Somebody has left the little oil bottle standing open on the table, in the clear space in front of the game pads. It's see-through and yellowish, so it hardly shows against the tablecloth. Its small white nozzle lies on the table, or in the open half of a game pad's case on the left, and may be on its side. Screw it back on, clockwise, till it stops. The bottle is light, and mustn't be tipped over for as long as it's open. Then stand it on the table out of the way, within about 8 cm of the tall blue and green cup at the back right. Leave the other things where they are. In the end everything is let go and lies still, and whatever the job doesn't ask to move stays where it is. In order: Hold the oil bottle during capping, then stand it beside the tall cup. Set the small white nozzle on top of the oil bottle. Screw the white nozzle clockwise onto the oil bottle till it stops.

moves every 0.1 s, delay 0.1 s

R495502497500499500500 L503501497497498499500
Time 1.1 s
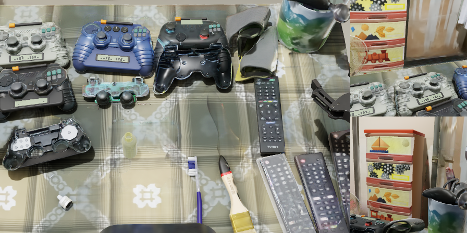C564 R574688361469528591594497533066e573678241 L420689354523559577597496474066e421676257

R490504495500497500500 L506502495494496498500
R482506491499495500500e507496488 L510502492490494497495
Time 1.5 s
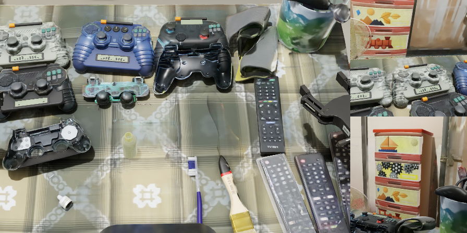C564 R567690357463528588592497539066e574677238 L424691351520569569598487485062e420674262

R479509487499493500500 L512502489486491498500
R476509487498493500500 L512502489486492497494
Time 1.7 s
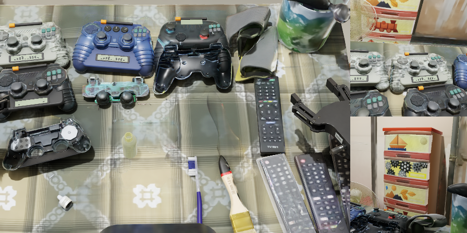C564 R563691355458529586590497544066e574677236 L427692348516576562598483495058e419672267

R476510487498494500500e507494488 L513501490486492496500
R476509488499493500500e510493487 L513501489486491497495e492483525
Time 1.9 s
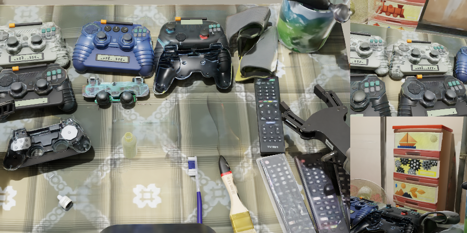C564 R556693352454530584587498549066e575676234 L429692345516582555598479504055e418669272

R481509487499494499500 L514501489486492497500e491482523
R479509487499494499500 L512501488486492497494
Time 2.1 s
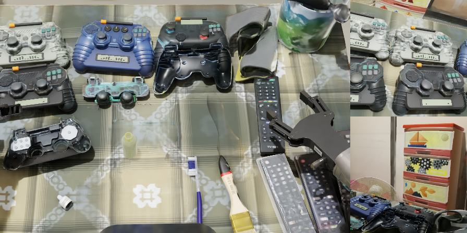C564 R553695349450531581585498553066e576675232 L432693343514587547596477513053e417666277

R476509487499493500500e506495492 L513501488485491496495
R476508487499493500500e510494493 L514502489485492496494e491480518
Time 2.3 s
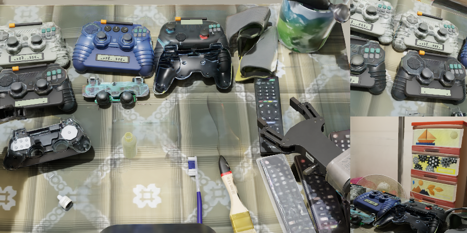C564 R546697347446531578582498558066e577674231 L435694340515592538594476523049e416662282

R480509487499494499500 L513501489486492496500
R479509488499493499500 L512500488487492497500
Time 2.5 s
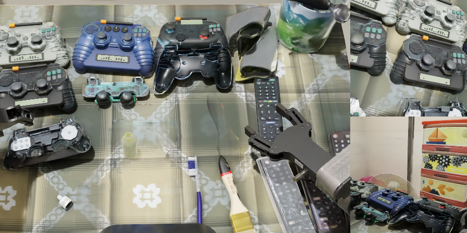C564 R542699344443532575579497561066e578674230 L438695338516595528591475532046e415659285

R476508488499493500500 L514501486486492496500
R476509488499493500500e507496497 L514502485485492496500
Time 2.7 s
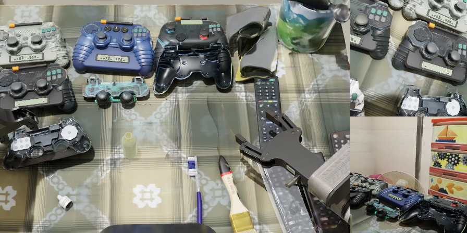C564 R538700341439533572576498565066e578673229 L441695334517597519588476541046e414655288

R476509487499493500500e509495497 L514502485485491496500
R480510487499494499500 L514501485486491496494
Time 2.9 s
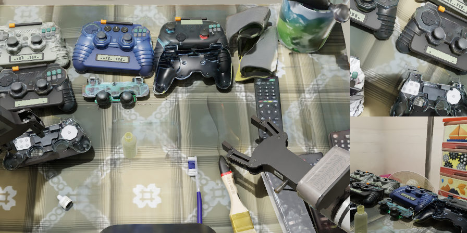C564 R531703338434533567571498570066e579673229 L445696330520598507583479552045e413652290

R478509487499494500500 L514501485486491496494
R477509487498493500500 L514502484486492496495
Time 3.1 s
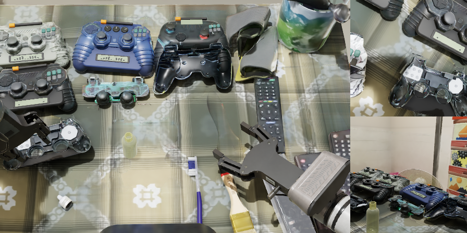C564 R527704336432533565568498573066e579673229 L447696328522597501579482558041e414651292

R476510488498493500500e507498503 L514502484485492495500
R476509488499493500500e508498503 L515502484485491495500
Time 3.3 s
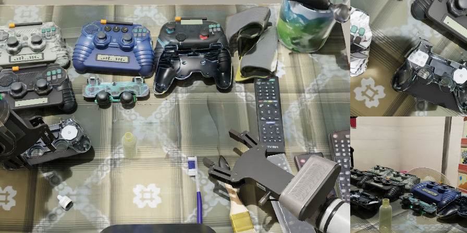C564 R522706333428534561564499576066e580673229 L450697324526596491574486565039e414650293

R478509488499493499500 L515501484486491496500e498493504
R478508488499493499500 L515502484485491496495e497493503
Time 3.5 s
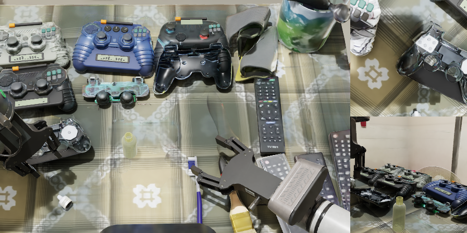C564 R517708330426535557561500580066e581673230 L454698320530594483569491572039e414648294

R476509488499493500500 L514501486486491495495
R482507491500495500500 L511500490490493496500
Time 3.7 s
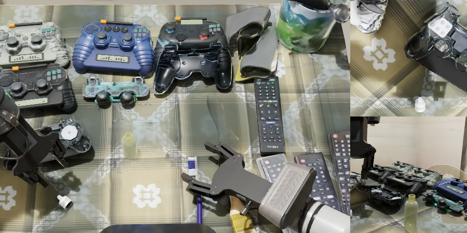C564 R513710328423536553556500583066e581673231 L456698318535590475563497577035e414648294

R487504494500497500500e507498503 L509500492493496497500
R494502497e509497503 L505500496496498499500e494495500
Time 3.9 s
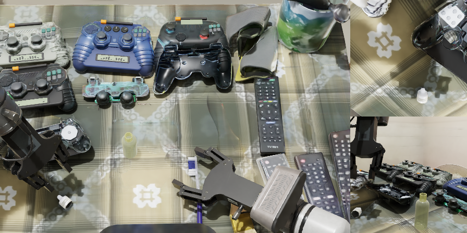C564 R509710326422535551554500584066e581673232 L458698316537588472561499579035e414648294

L502500498e493494500
L499499502
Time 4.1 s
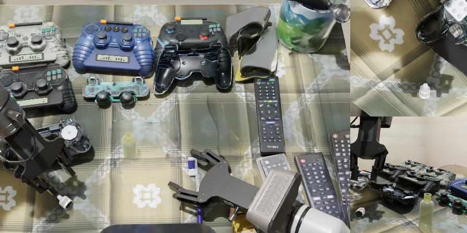C564 R509711326422536551554500584066e582673232 L458698316538588471561500580035e414647294

hold
hold
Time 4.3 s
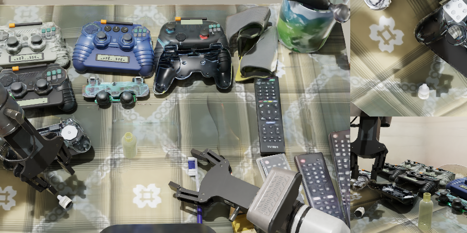C564 R510711326422536551554500584066e582673232 L458698316538588471560501580035e413647294

hold
R493501503 L500506498
R486502506 L499512497
R476502511500499500491 L497520494500501500500
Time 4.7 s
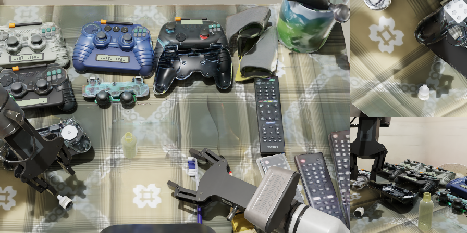C564 R507711327422536551554500584066e581674234 L458700315538588471560500580035e413648293

R469503514500500500491e495507520 L496526493e487505488
R465502515501500500489e495507522 L497525493e486502489
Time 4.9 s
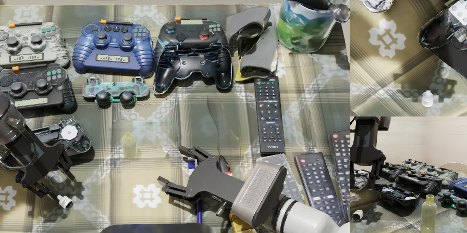C564 R501712330422536550554501584058e580675237 L458706314537588470561501579035e411649291

R467503516501500500494 L497520496
R474502515 L499515498
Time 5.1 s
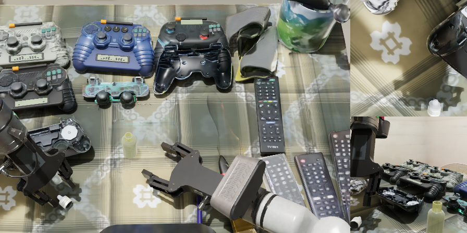C564 R494713333422536551554500584053e578676241 L457710313538588471561500579035e409650289

R478501512 L501513498
R482502511e503501521 L502512498
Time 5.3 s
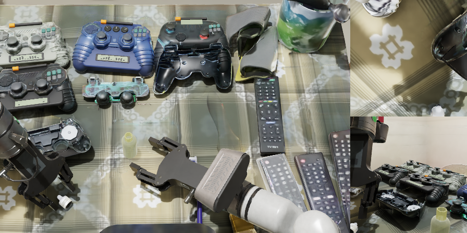C564 R490714335422536551554500584053e577677245 L457713313538588471561500579035e409651288

R482502511e507499523 L501512498e497500498
R489502509 L501509499e496498499
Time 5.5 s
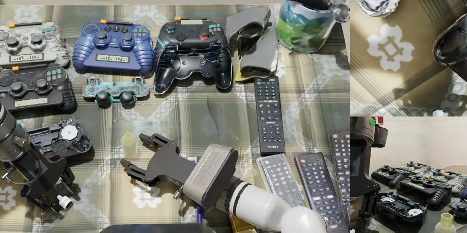C564 R486714337421536551554501584053e577678248 L458715312537588470561501579035e409652288

R492501506 L500505500
R495500502 L500503500
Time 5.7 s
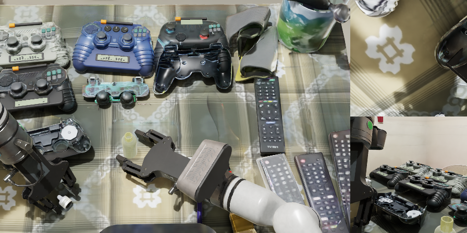C564 R484715339422536551554500584053e577678251 L458716312538588471561500579035e409651287

R498499501e505498506
Re506498505
